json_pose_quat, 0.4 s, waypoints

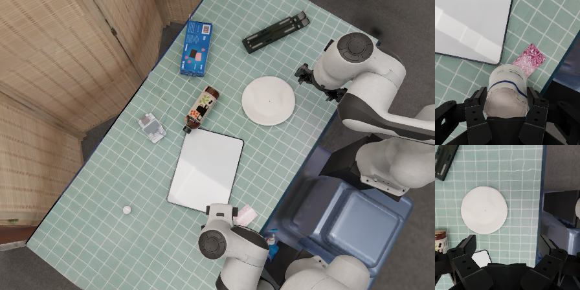R 340 -231 323, 3 -5 -100, -100 0 -3, 85. L 335 251 134, -6 -12 -99, -86 -49 11, 55. Camera 388 215 1371, 10 -14 -99, -84 -55 0
{"right": {"position": [0.340, -0.231, 0.323], "rotation": [0.007, 0.708, -0.706, 0.026], "gripper": 0.085}, "left": {"position": [0.335, 0.251, 0.134], "rotation": [0.069, 0.863, -0.500, 0.005], "gripper": 0.055}}

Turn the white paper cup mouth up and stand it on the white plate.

{"right": {"position": [0.360, -0.181, 0.354], "rotation": [0.047, 0.705, -0.706, 0.049]}, "left": {"position": [0.348, 0.212, 0.179], "rotation": [0.256, 0.858, -0.445, 0.008]}}
